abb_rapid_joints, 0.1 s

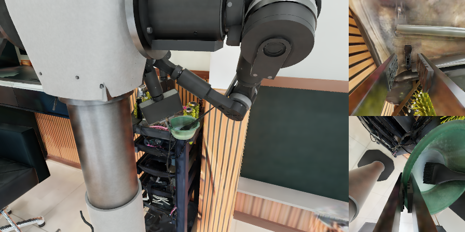R joints -49 98 15 -112 27 133 47, 248 -95 104, 27 -18 -95, 61 -72 32, 4. L joints -142 -102 149 -48 -42 85 52, 636 98 54, -1 -9 -100, -98 19 -1, 29. Camera -393 -384 462, 85 35 -40, 38 -92 -1
T_ROB_R: MoveAbsJ [-49.1,98.0,14.5,-111.7,26.7,133.4,47.4], vmax, fine, tool0;
T_ROB_R: g_MoveTo 3.7;
T_ROB_L: MoveAbsJ [-141.8,-101.8,149.2,-47.6,-41.6,84.7,52.2], vmax, fine, tool0;
T_ROB_L: g_MoveTo 28.8;

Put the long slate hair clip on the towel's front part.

T_ROB_R: g_MoveTo 0.0;
T_ROB_L: MoveAbsJ [-141.1,-102.4,149.5,-45.7,-41.1,83.2,52.8], vmax, fine, tool0;
T_ROB_L: g_MoveTo 29.9;
